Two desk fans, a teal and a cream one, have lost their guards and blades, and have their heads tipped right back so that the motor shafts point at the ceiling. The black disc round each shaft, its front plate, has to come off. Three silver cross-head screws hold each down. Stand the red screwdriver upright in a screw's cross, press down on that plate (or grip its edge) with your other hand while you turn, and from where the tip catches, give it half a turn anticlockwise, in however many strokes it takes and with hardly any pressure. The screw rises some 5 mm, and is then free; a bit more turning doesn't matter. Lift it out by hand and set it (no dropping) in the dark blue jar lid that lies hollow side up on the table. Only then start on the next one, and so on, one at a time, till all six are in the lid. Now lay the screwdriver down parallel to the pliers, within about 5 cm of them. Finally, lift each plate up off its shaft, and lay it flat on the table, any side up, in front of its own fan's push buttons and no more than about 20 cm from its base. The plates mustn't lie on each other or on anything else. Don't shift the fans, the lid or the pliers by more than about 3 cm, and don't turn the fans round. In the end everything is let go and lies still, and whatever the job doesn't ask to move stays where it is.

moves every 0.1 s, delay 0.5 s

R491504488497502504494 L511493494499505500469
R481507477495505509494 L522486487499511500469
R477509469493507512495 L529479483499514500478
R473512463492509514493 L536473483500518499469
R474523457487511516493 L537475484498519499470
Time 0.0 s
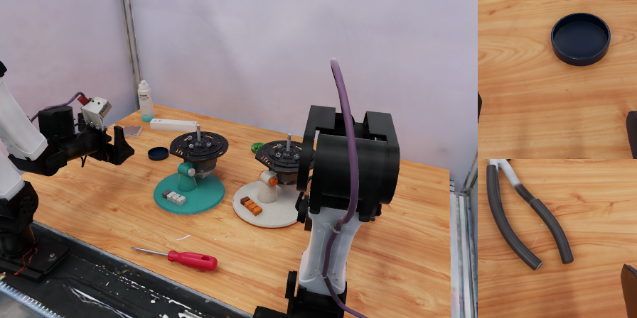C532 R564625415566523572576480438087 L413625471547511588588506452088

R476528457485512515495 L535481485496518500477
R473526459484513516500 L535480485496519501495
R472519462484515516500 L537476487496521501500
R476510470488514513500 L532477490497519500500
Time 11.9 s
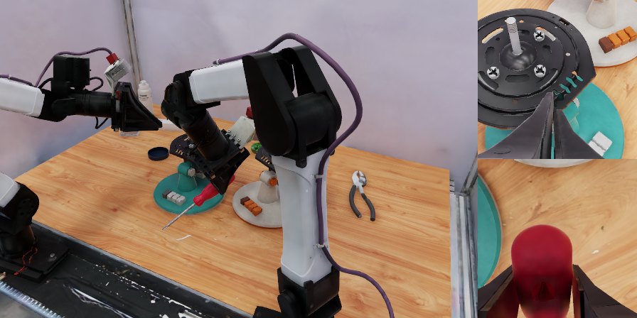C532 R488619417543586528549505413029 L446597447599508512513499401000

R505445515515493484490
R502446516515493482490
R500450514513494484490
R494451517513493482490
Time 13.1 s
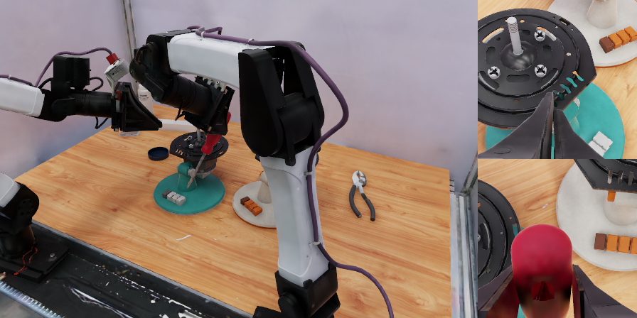C532 R485590432561551561567510426029 L446597447599508513513499401000

R488456509511497483490
R488457513511497485490
R486456519512497486490
R482455524513497487490
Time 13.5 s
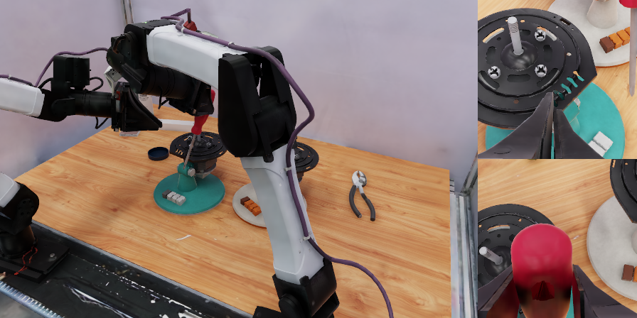C532 R477580440563536569572508431028 L446597447599508513513499401000

R483457530512498489490
R488450533513499494490
R493442533515500499490
R498449522513501501490
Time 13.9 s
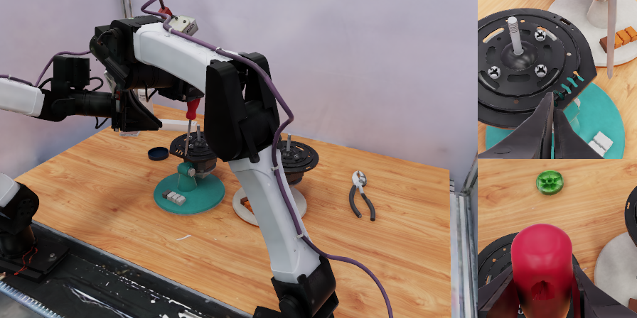C532 R472573445563522574576501435028 L446597447599508513513499401000

R501465520509501501490
R499483518506501500490
R495493519504499499490
R494493515504499500490
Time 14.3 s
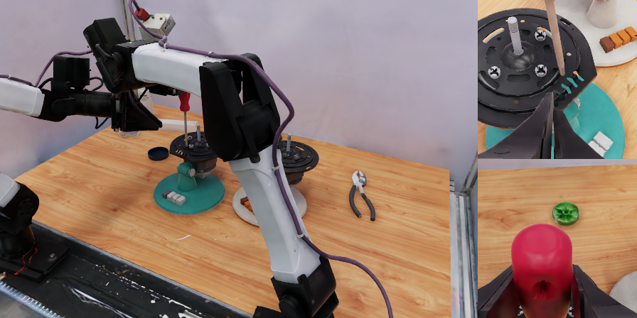C532 R465570455561510579579494439028 L446597447599508513513499401000

R496490508504498502490
R497487503505497504490
R497488501505497504490
R497493501504497504490
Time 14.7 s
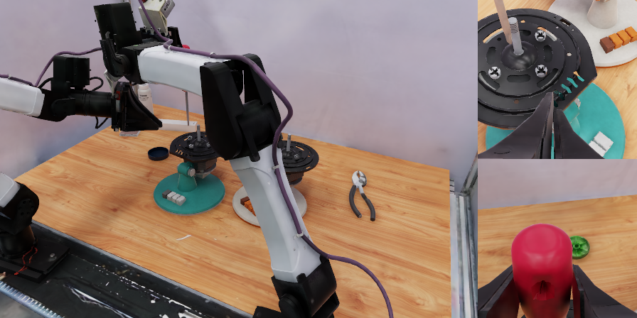C532 R466567462563504577577495437028 L446597447599508513513499401000

R498495500503497503490
R498495500503497503490
R498496500503497503490
R497493499503497503490 L501498498
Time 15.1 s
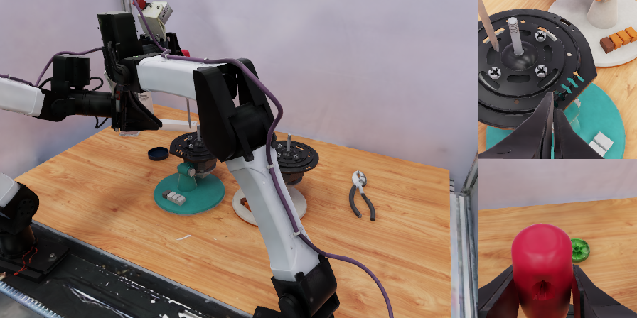C532 R465568463564503577577495436028 L446597447599508513513499401000

R497491499503497502490 L501497498
R497490498502497502490 L502496498
R498490499502497501490 L501496498
R498490498501497501490 L501496498
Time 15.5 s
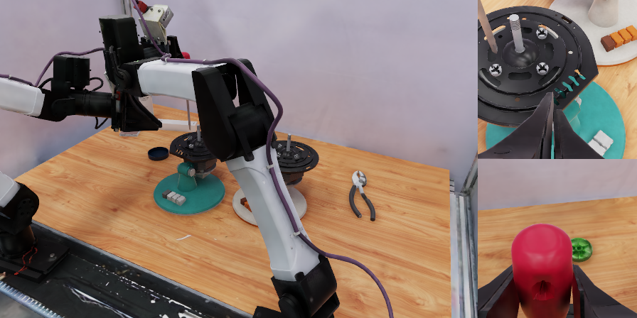C532 R466570464564503577577496436028 L446597447599509514514498401000

R498490498501497501490 L501496499
R498490498501497501490 L501496499
R499491499501497501490 L501496499
R500491499 L501496499
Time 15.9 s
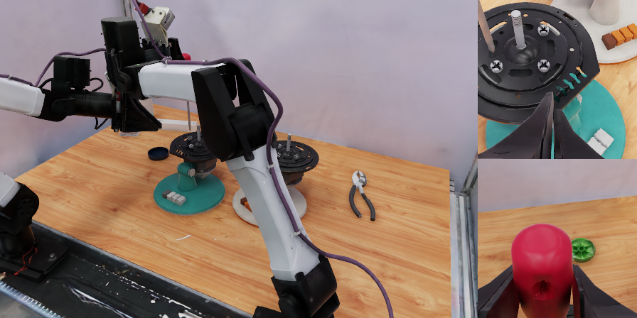C532 R466570464564503577577498436028 L446598447599510514514497401000

R500491499 L501497499
R501492498 L500498499
R501493498 L500501498
R501495498 L500503499
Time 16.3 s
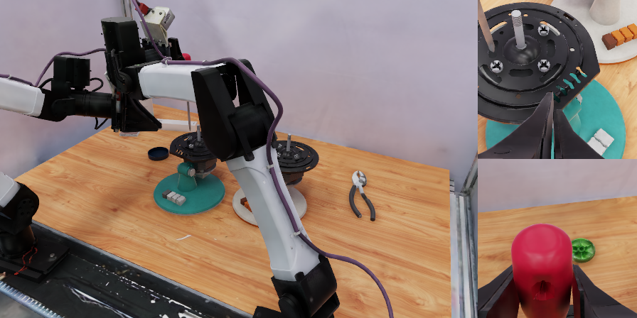C532 R466570464564503577577498436028 L446597447599509514514498401000

R501496499 L500504499
L500504499
L500504499
L500504499
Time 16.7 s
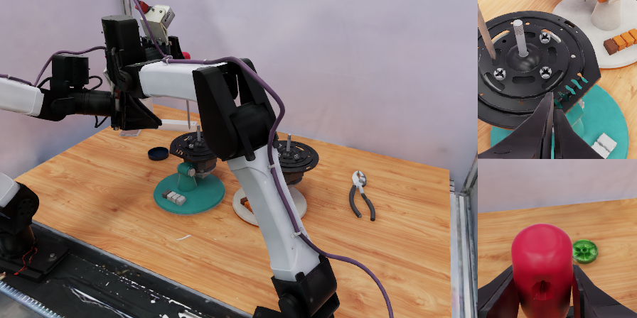C532 R466569464562503578578498438028 L446596447599508514514500401000

L499504500
L499504500
L499504500
L499504500
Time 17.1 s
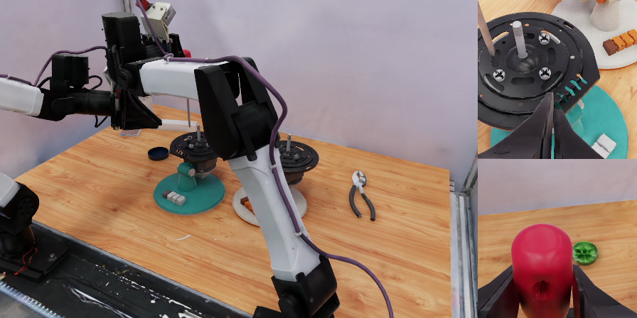C532 R466568464562503578578499438028 L446596447599508513513500401000

L499503500
L499503500
L499503500
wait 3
R499506500 L503509512499505500500
R499512500500499500490 L506517524499510500500
R499515500 L508518530500513500500
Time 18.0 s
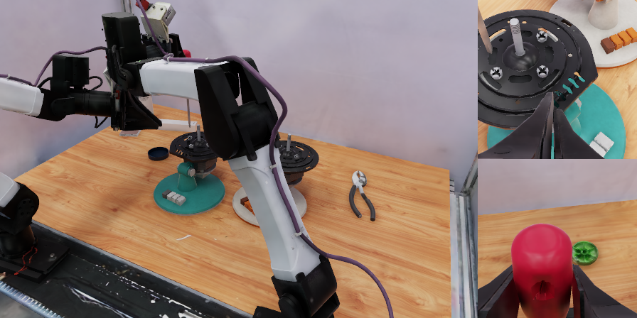C532 R466568464562503578578499438028 L446596447599508513513499401000

R499513500 L513511535504516498500
R499504501502499502490 L518499530508518496500
R499498501503499503490 L520494526509519495500
R499499501503499503490 L516504518506515496500
R500499500502499502490 L512511509503513498500
L508511503502510498500
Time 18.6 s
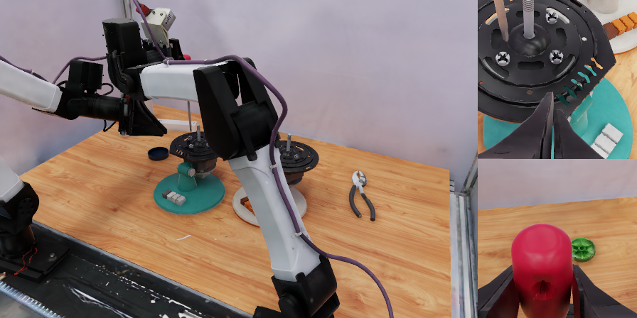C532 R466572464562503578578495438028 L448606455599513505506490401000

R500498500 L506509501502507498500
R500497500 L502508498502505498500
R500497500 L501507497502504498500
L501505498502503498500
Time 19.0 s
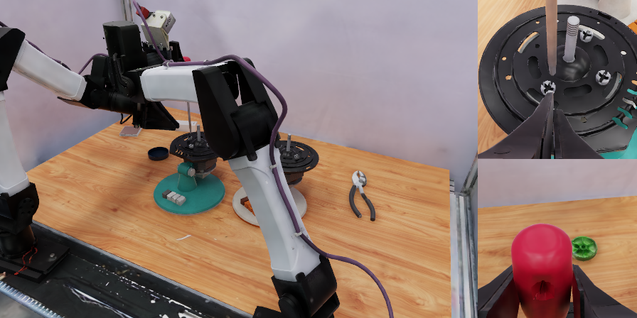C532 R466573464562503579579497438028 L454607464599510492492496400000

L501507498502503498500
L501508497502503498500
L500510497502502498500
L500511496501502498500
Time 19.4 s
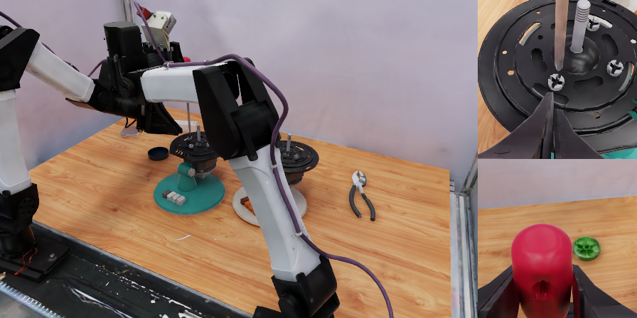C532 R466572464561503579579499439028 L455610465599510488488496401000

L500508496501502498500
L500504496501502498500
L500504496
L500504496
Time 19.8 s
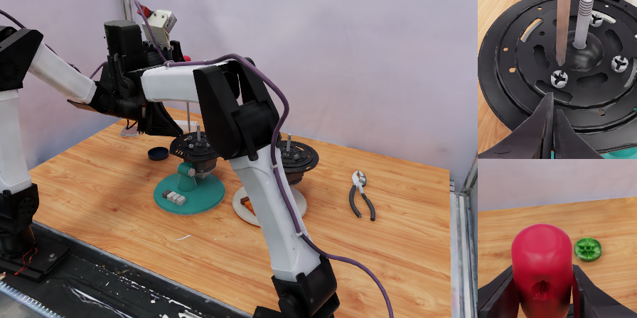C532 R466572464561503579579500439028 L455612466599510488488497401000

L500504496
L499504496
L499504496
L499504496
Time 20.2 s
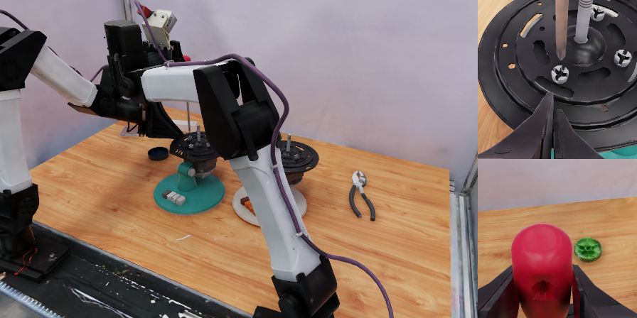C532 R466572464561503579579500439028 L456613466599509488488499401000

L499504496497501501500
L499504496497501501500
L499504497497501501500
L499504497497501501500
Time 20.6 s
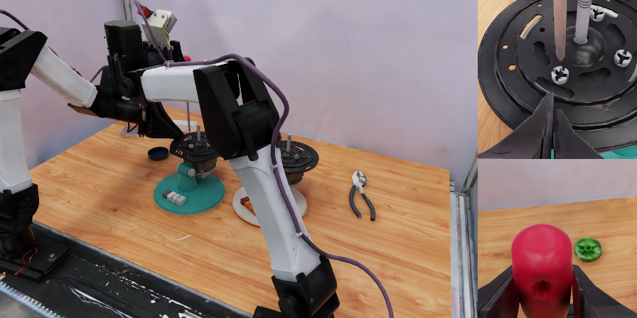C532 R466572464561503579579500439028 L456613466599508487487501401000

L499504497497500501500
L499504498
L500503498
L499503499
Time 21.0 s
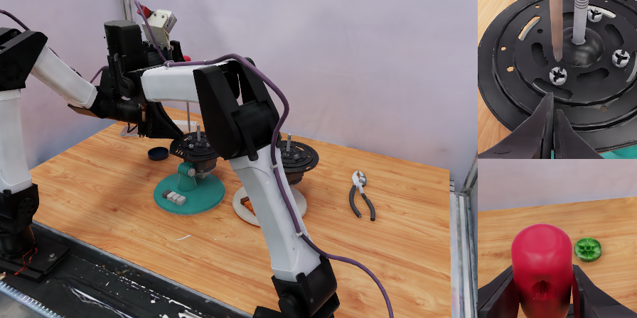C532 R466572464561503579579500439028 L456613465599507486486501401000

L499503499
L499503499
L500503498
L500503498
L499503499
L499503499
L499503499
R500501500 L500502499499500501500
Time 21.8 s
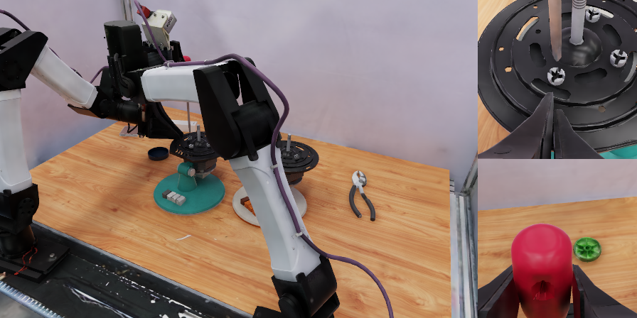C532 R466572464561503579579499439028 L456613465599507486486501401000

R500502501 L500501500500500500500
R500503501
R499504501
R499504501
R499505501
R499506501499500499490
R498506502
R498506502
R498507502
R498508502
R498509502
R498509503
R497510503499500499490
R497510503
R497511503
R497512503498500498490
R496513504
R496515504
R495518505497500498490
R495518505497500498490
R495517505497500497490
R495515505
R495513505
R496512504
R496512504
R496511504
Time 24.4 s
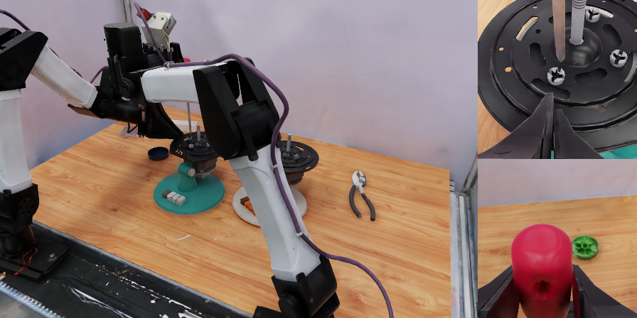C532 R466573464561503579579497439028 L456613465599507486486501401000

R497507503
R498507503
R498507502
R498507502
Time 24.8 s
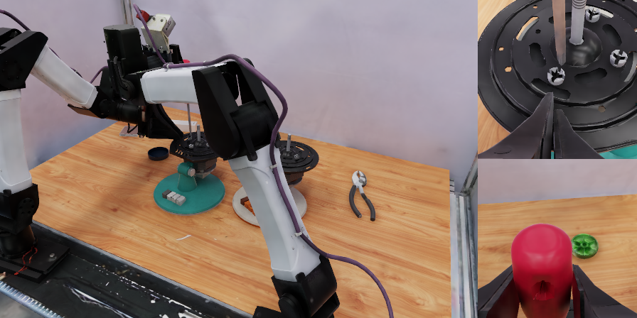C532 R465575464561503579579495439028 L456613465599507486486501401000

R498506501
R498507502
R498506502
R498506502
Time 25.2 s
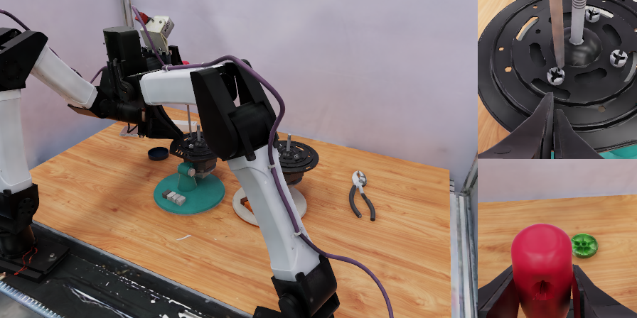C532 R465575464561503579579495439028 L456613465599507486486501401000

R501496499502499502490
R503486496503499504490
R506474493506499506490
R509463490508499508490
R506457494505499506490
R503451497503499503490
R504454497502500503490
R504466496502500503490
R505492496
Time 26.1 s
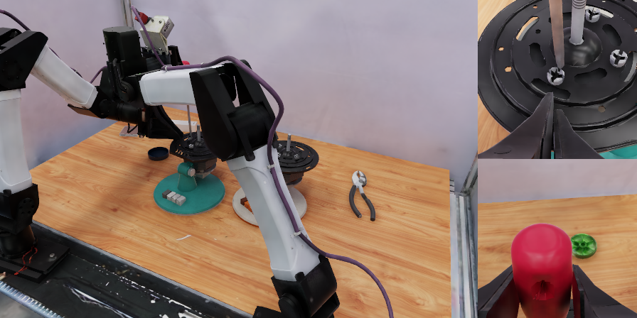C532 R465575465562503579579495438029 L456613465599507486486501401000

R504505496
R504506496
R504508496
R504502496
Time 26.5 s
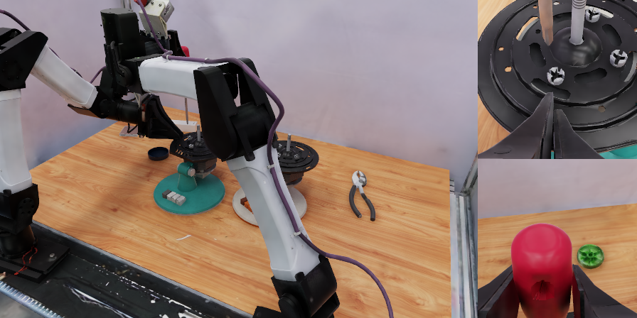C532 R465564465561502579579502439029 L456613465599507486486501401000

R504498496
R503496496503500502490
R504495496503500503490
R504495496503500502490
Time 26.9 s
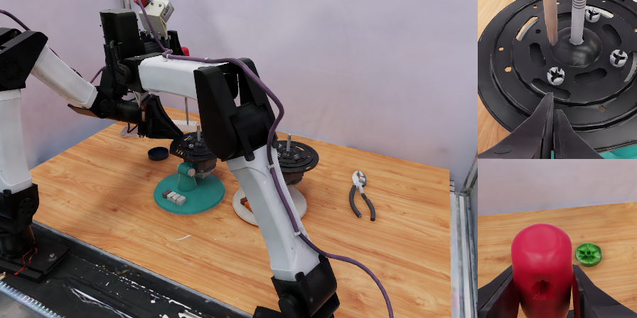C532 R465569465561503579579497439029 L456613465599507486486501401000

R505493496503500502490
R505494496503500502490
R505493496
R505489496
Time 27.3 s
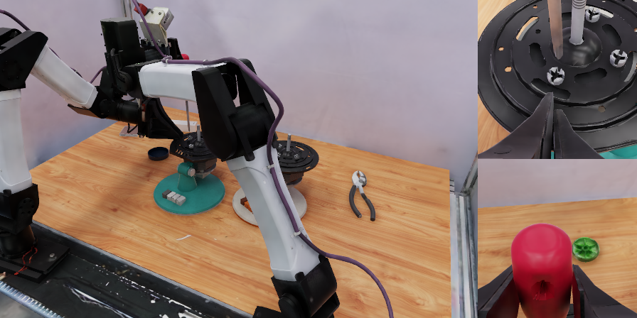C532 R465572465561504579579496439029 L456613465599507486486501401000

R504487495
R504487495
R505488495
R505488495
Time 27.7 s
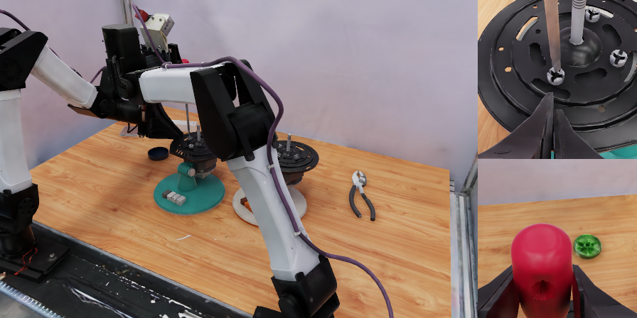C532 R465574465561503579579497439029 L456613465599507486486501401000

R505488495
R504485496
R505484496502500502490
R504485496502500502490
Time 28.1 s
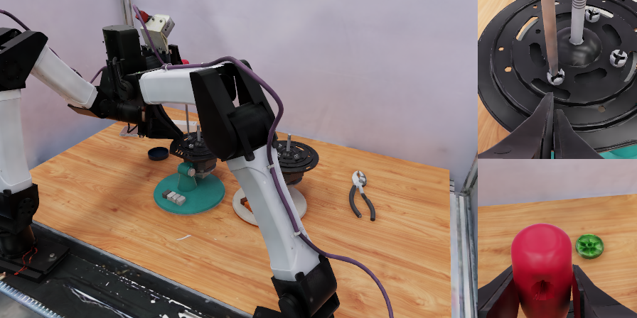C532 R465574465561503579579498439029 L456613465599507486486501401000

R503487496
R502492498
hold
R499505502
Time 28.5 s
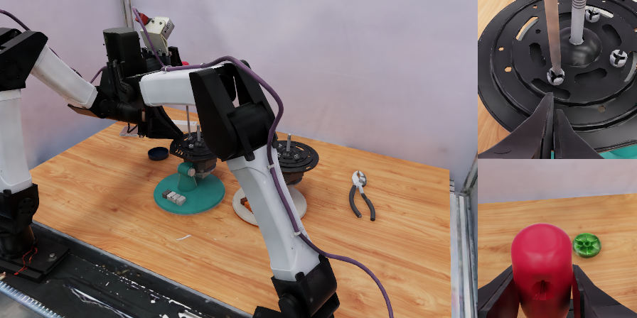C532 R465575465561503579579496439029 L456613465599507486486501401000

R498506502
R498506501
R498505501
R499505501
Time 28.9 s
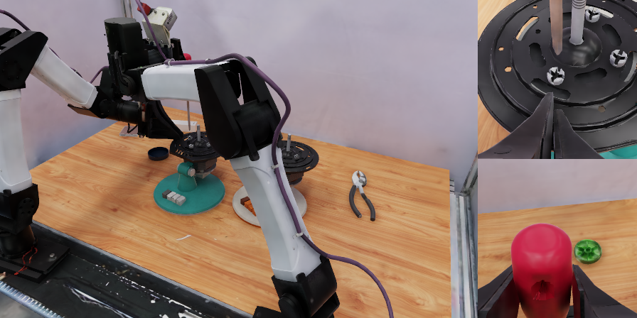C532 R466570463561502579579500439029 L456613465599507486486501401000

R499505502
R499505502
R498505501
R498504501
R498504501
R499504502
R499504502
R499503502
